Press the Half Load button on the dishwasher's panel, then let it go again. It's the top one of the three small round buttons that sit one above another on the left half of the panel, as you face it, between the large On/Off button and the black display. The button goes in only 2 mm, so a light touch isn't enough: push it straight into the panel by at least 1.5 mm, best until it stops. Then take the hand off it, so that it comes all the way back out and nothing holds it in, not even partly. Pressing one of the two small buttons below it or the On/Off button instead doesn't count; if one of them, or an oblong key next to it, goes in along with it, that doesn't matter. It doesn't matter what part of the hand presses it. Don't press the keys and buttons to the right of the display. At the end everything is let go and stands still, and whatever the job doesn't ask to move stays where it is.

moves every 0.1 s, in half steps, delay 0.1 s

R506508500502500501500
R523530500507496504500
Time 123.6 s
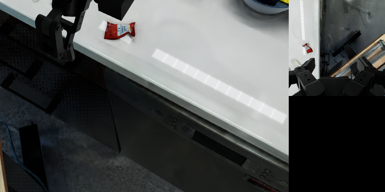C567 R482626325496600500455498410085

R549566498519492507500
R576612496530488510500
R598660494543484512500
R612704490555482511500
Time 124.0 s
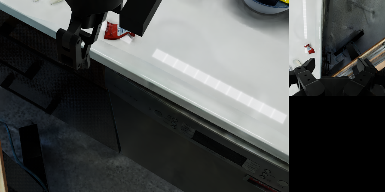C567 R489635325494600508459504409085

R616738484567482507500
R586694487556486504500
R578710483560488499500
R566722483567490493500
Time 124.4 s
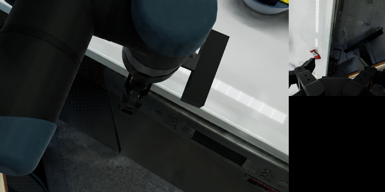C567 R502660323489595531465526410085

R557744481575494484500
R540694486560496484500
R526694488564500477500
R514686492562506469500
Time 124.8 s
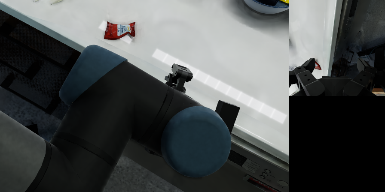C567 R510685321493583555470551420085

R505686494564510462500
R498674499562516457500
R490652503557520454500
R487622506548522457500
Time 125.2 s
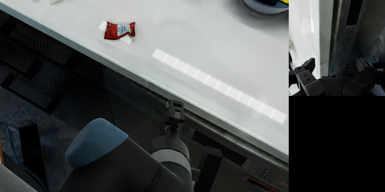C567 R511709319510564577478576439085

R485592506537520462500
R488564508527516471500
R490538507518512482500
R492522507509506489500
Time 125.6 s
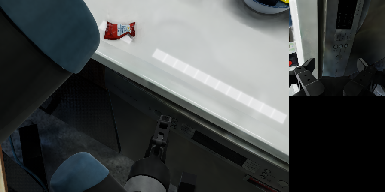C567 R510718320524551582485586451085

R493510506505504496500
R493506506
R495502504
R495502504
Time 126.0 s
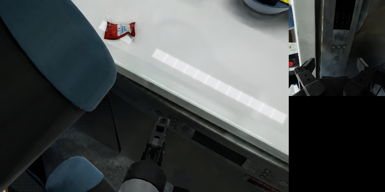C567 R510719320525550583486587452085

R495500504
R497500503
hold
hold
hold
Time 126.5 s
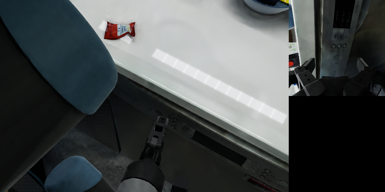C567 R509719320525550583485587453085

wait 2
R504506505499500498460
R509512508499500498460
R512516511499500498460
R510516512
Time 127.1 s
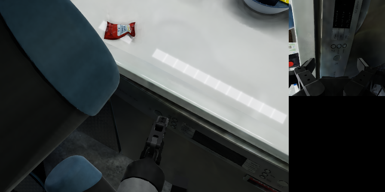C567 R510720321526550583485587453073

R512516511500500500460
R512514511500500500460
R514514511500500500460
R514512511500500500460
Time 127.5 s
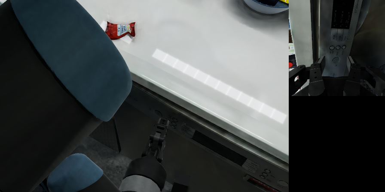C567 R511722323526549583485587453037

R514510511499500498464
R512508511499500498477
R511506509499500498491
R511506509499500498495
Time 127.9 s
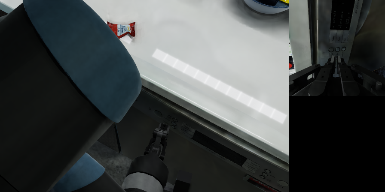C567 R512723324526549583485587453002

R510504507
R510504507
R510504507
R508502506
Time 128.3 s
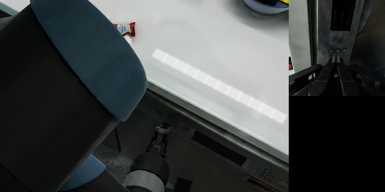C567 R513723325526549583485587453001

R508502506
R507502504
R507502504
R507502504
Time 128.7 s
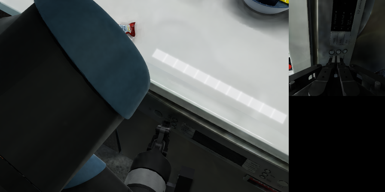C567 R513724326526549583485587453001

R508502506
R508502506
R508502506
R508502506
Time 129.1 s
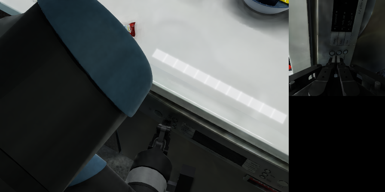C567 R514724327526549583485587453001

R508502506
R507500504
R507500502
R506500500
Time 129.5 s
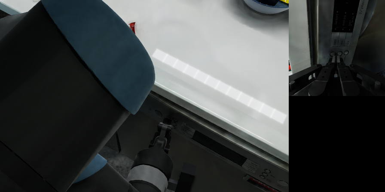C567 R514724328526549583485587453001

R504500501
R504500499
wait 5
R495498491
R489498483
R489498483
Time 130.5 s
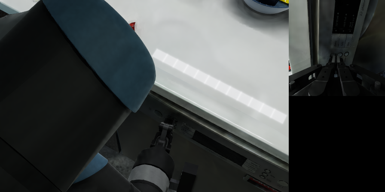C567 R514724327526549583486587453001

R485494477498500501540
R482492476498500501540
R482492476499500502540
R480490475501500502540
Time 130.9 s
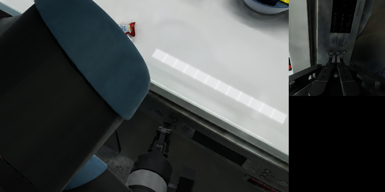C567 R513724324526550583486587453012

R481490477501500502540
R483488478500500500540
R484488480500500500540
R483482478500500500540
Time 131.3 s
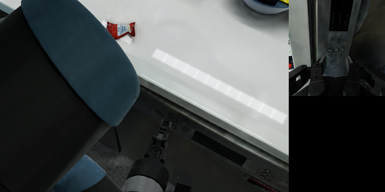C567 R511723322526549583486587453050

R481476477500500500536
R484480480500500500522
R484474482500500500509
R485468484
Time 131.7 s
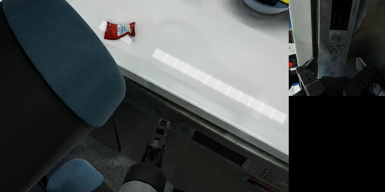C567 R510720319526549583486587453084

R488472489
R490480493
R493486496
R493492498
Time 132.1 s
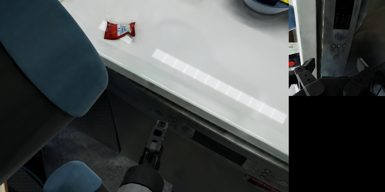C567 R509718318526549583486587453085

R494496500
R496498499
R496498501
hold
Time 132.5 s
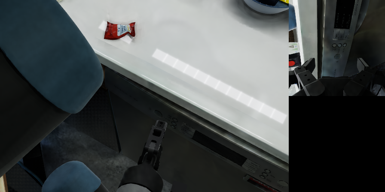C567 R509717317526549583486587453085

hold
hold
hold
hold
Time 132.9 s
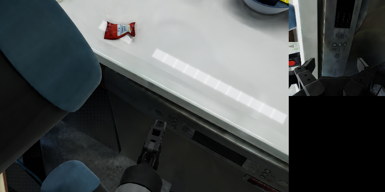C567 R508717318526549583486587453085

hold
hold
hold
hold
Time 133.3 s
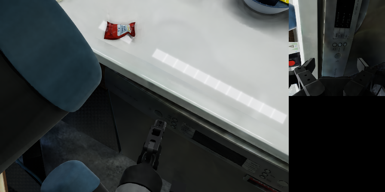C567 R508717318526549583486587453085

hold
hold
hold
hold
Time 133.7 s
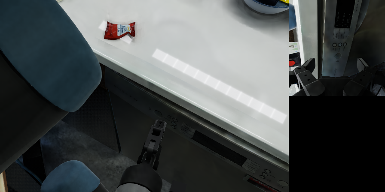C567 R508717318526549583486587453085

done
